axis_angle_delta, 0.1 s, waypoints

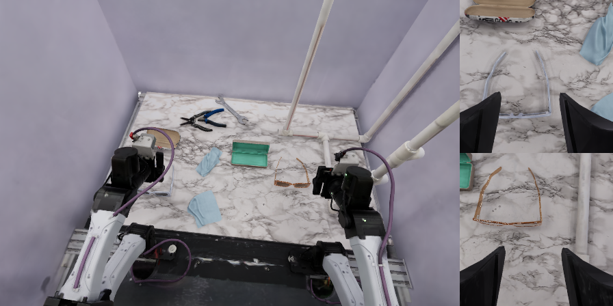R 232 -287 200, 85 6 -52, 7 -100 -1, 59. L 233 295 200, 85 -3 -52, -5 -100 -1, 60. Camera -158 10 923, 54 3 -84, 9 -100 2

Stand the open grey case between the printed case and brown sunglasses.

right position: 0.1 0.0 0.0; rotation: -0.57 0.23 0.79 0.5; gripper: 6.0
left position: 0.0 0.0 0.0; rotation: 0.39 0.84 0.37 0.2; gripper: 6.0
